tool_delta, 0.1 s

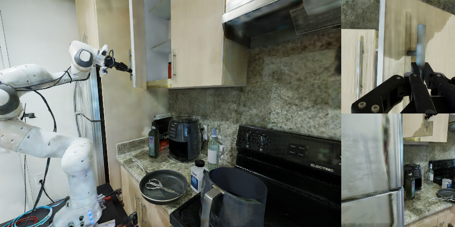R -281 -152 1006, 79 34 51, -54 2 84, 13. Camera 549, 0 15 99, 100 1 0

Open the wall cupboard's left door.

R515556452497500501487
